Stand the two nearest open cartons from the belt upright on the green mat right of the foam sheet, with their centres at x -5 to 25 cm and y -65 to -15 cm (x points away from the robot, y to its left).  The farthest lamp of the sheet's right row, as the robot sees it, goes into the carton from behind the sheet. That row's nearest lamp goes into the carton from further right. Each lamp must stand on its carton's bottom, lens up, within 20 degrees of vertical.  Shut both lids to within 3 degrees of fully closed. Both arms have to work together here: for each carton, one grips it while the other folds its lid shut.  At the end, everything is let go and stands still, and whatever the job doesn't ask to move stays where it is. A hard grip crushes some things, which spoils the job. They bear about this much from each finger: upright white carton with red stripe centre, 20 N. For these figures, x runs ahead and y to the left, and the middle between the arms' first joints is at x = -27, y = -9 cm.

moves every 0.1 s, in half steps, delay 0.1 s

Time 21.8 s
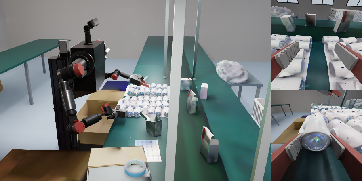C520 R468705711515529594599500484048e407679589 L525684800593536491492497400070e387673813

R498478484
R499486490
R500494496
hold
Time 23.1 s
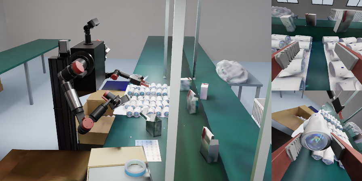C520 R473681702507546589574438527048e430669581 L525684800593536491492497400070e387673813

R543422427449460393490e609422463
R548426421447466399490e597414466
R552430420450474409490e581414470
R549436427456482422490e562424476
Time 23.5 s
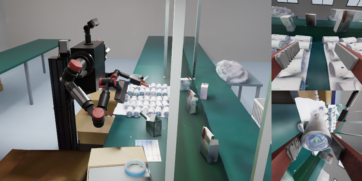C520 R482666686527565571506425566048e449655574 L525684800593536491492497400070e387673813

R540448442466488441490e545440483
R525466465480494464490e525462489
R511486487493498487490e510484497
R502496498
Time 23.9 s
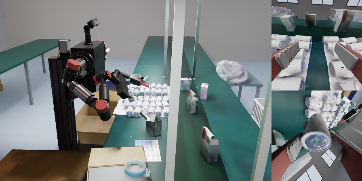C520 R488658678542566562482439577048e456645571 L525684800593536491492497400070e387673813

hold
hold
hold
R506498497498500498490e500500502
R518494494495500494490e503502508
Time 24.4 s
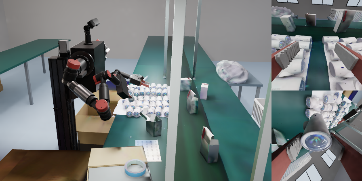C520 R488658677543566561482439578048e457645571 L525684800593536491492497400070e387673813

R535488490493500489490e505506512
R551480487490502483490e508508519
R562476482488502481490e513508525
R570474475484500482490e513510529
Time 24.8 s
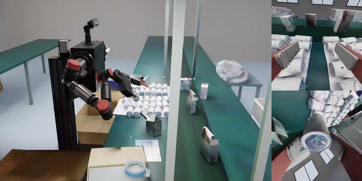C520 R499654674551565556476448582048e459646575 L525684800593536491492497400070e387673813

R573474466480502480490e516512535
R574476460478502482490e516514541
R572480454476502486490e515514545
R565486451475502491490e515512547
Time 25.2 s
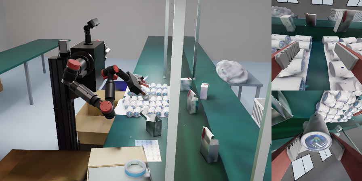C520 R514650665560567545470466589048e462649583 L525684800593536491492497400070e387673813

R557494448473500493490e515512547
R547502447472498499490e511512547
R535512448474498505490e511510549
R523518453477494508490e509512547
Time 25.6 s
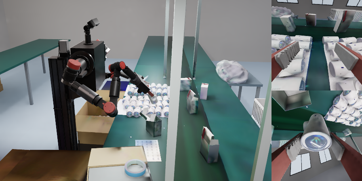C520 R525650653560574531468486594048e464651592 L525684800593536491492497400070e387673813

R514524458477492510490e507510546
R504528463479492514490e506508542
R497528468484492516490e504506538
R494526477485490514490e501506532
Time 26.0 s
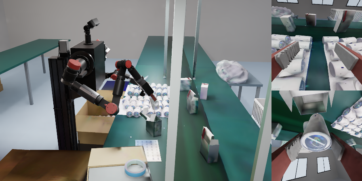C520 R526655645551583522463498593048e466653601 L525684800593536491492497400070e387673813

R492522483489492511490e501504526
R493518489493494509490e500504518
R495510494497496506490e501502512
R498504498e501500506
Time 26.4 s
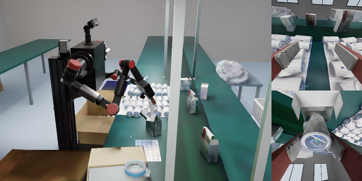C520 R525659642544588519458501591048e466653605 L525684800593536491492497400070e387673813

hold
hold
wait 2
R500512502
R502522504
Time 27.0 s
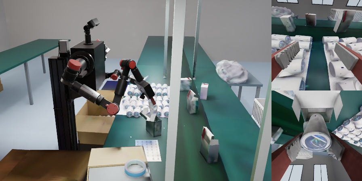C520 R525660642544588520458500591048e465654605 L525684800593536491492497400070e387673813

R502522504498498500490
R502522502
R502526502
R502522502e485518510
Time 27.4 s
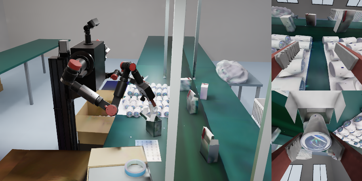C520 R525665644544588520457501590048e463657606 L525684800593536491492497400070e387673813

R494520499e483518510
R486522497
R492514497
R504512502495500507490
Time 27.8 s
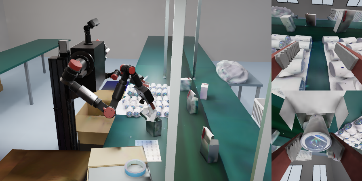C520 R523669643543588520457501590048e461659606 L525684800593536491492497400070e387673813

R511518505491500513490
R513518507491498515490
R513518507494498517490
R513520507494500517490
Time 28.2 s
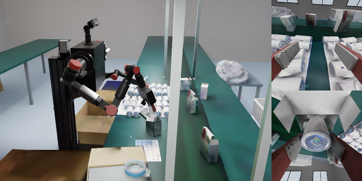C520 R526673643533593514457501590048e464656608 L525684800593536491492497400070e387673813

R513520507492500517490
R508522503495500509490
R502524502e491512511
R500524500e487516509
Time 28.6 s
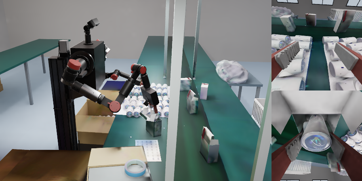C520 R528678644527596511457502590048e466654610 L525684800593536491492497400070e387673813

R500524502
R500526500
R498524500
R500524500
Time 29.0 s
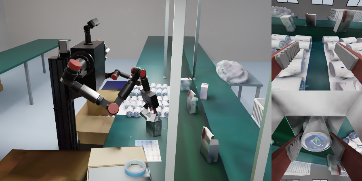C520 R528682645527596512457501590048e463657611 L525684800593536491492497400070e387673813

R500528500
R500524498
R500524500
R500528500
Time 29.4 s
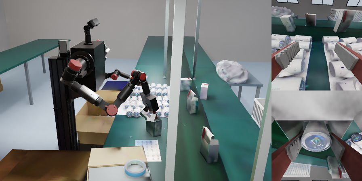C520 R528687645527596512457501590048e461660610 L525684800593536491492497400070e387673813

R500526500
R500524500
R500526500
R498524500e494504484
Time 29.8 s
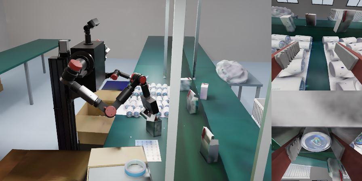C520 R528693645527596512457501590048e459661609 L525684800593536491492497400070e387673813

R498512500500500502514e499500486
R500504498500500502511
R500500498500500500509
hold
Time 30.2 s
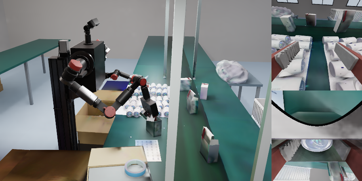C520 R527695645526596511456501590059e459662608 L525684800593536491492497400070e387673813

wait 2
R500488500
R500476500
R502472500
R500474500
